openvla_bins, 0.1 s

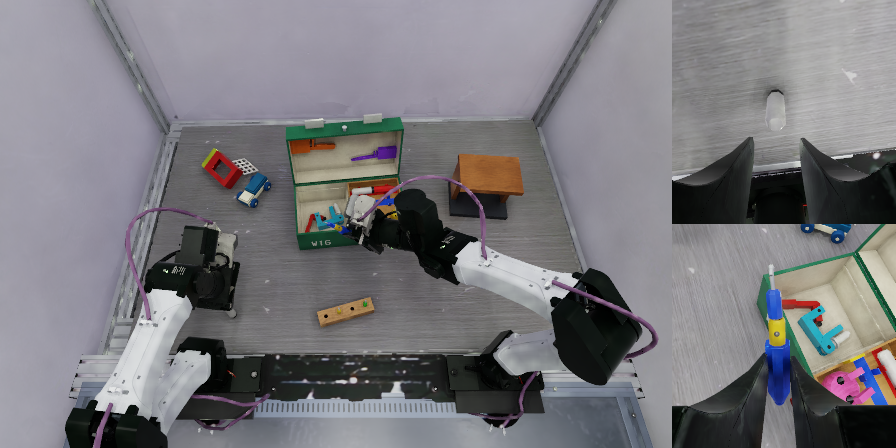R 28 16 887, -84 -14 52, 30 -92 24, 16. L -250 171 902, 6 18 98, 99 10 -8, 33. Camera 955, -2 -50 -87

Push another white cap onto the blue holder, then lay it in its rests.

128 128 128 128 128 128 0 128 130 131 128 126 125 97
